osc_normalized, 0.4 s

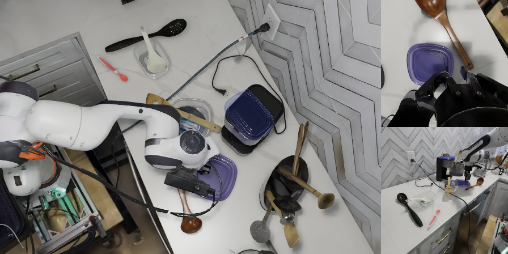R 458 -314 63, -4 -2 -100, -64 76 1, 40. Camera 322 -525 1366, 16 25 -95, 84 -54 0

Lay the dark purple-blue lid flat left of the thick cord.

[-0.004, -0.044, -0.054, 0.001, 0.002, 0.013, 0.08]
